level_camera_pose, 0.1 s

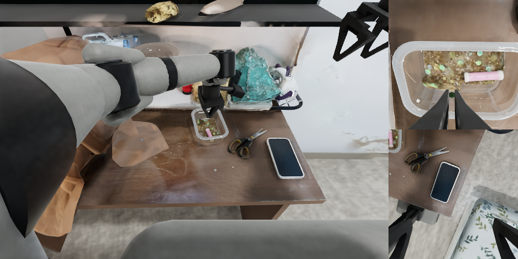R 354 188 416, -15 98 13, 93 9 35, 89. L 56 451 509, 0 100 3, 19 3 -98, 6. Base. Camera 527, 0 72 69, 100 -1 0
R589547354485598513593509535089 L514613377500600503519503402006 B500500500

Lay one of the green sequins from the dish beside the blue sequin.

L514613376501600503518502402003
